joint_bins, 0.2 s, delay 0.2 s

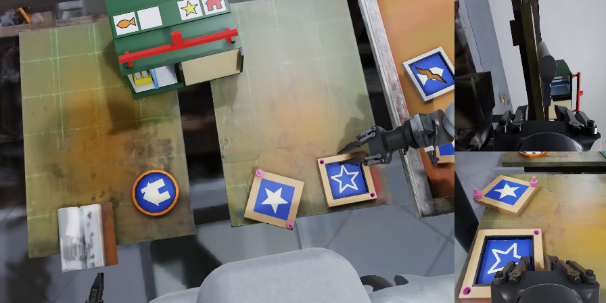R joints 49 -4 -104 95 40 13 -72, 321 -324 14, -1 71 -70, 100 1 0, 29. L joints 135 -28 -15 -101 -128 -23 75, 145 304 -4, 94 -33 -2, -2 -11 99, 46. Camera 112 5 1153, 24 -4 -97, -18 -98 0

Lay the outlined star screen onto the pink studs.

128 128 128 128 128 128 128 85 132 128 125 123 124 125 125 131
